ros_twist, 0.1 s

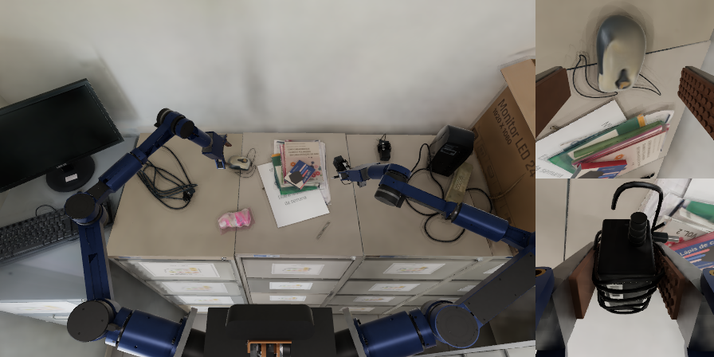R 560 -287 133, 53 22 -82, -38 93 1, 36. L 659 169 103, 34 -29 -90, 93 -3 36, 74. Camera -91 -1 1134, 53 1 -85, 1 -100 -1

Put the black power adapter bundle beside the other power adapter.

right_twist: {linear: {x: 0.120, y: -0.259, z: -0.028}, angular: {x: -0.07, y: 0.03, z: -1.12}}
right_gripper: {position: 0.000}
left_twist: {linear: {x: 0.000, y: 0.000, z: 0.000}, angular: {x: 0.00, y: 0.00, z: 0.00}}
left_gripper: {position: 0.075}
